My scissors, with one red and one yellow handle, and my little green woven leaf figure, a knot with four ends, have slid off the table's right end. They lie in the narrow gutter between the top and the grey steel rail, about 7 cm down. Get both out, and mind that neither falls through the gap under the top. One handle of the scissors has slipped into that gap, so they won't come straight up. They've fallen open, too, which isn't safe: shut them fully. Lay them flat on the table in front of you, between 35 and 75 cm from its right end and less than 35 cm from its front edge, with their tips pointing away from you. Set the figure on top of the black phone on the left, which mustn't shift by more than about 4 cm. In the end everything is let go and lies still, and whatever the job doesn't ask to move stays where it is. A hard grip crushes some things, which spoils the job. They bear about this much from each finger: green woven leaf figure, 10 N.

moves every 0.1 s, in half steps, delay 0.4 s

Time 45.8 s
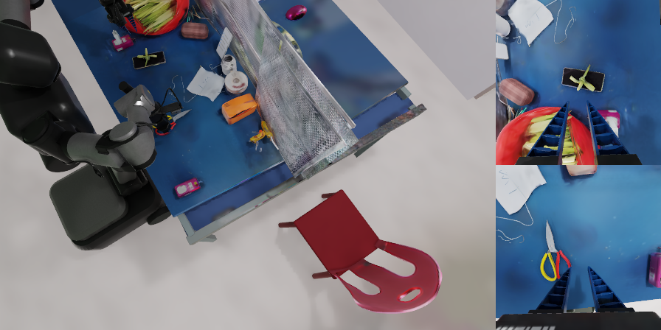C574 R408786379518598509545500410031e413684319 L357770498526594478411514456031e281701488

hold
hold
hold
hold
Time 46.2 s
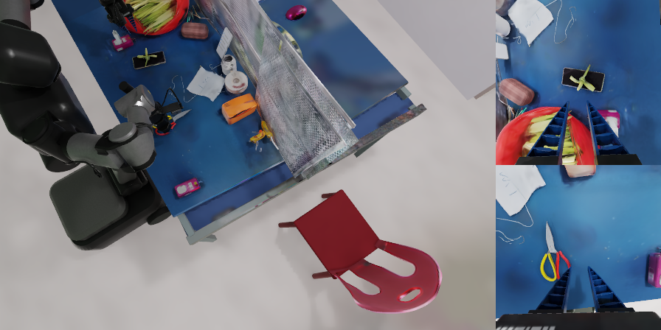C574 R408785378518598509544500410031e413684319 L357770498526594478411514456031e281701488

hold
hold
hold
hold
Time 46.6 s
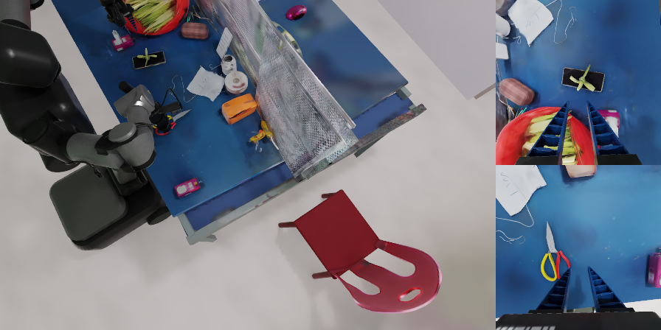C574 R408785379518598510545501411031e413684319 L357770498526594478411514456031e281701488

hold
hold
hold
hold
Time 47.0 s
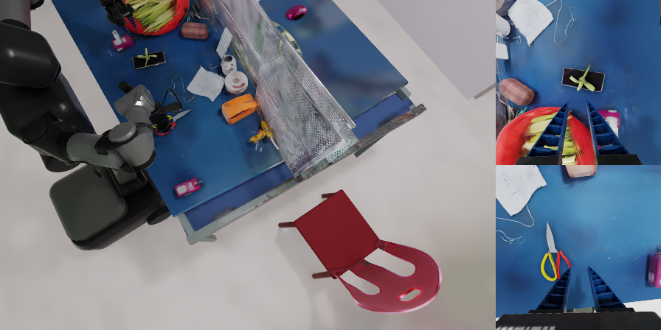C574 R408785379518598510545501411031e413684319 L357770498526594478411514456031e281701488

done
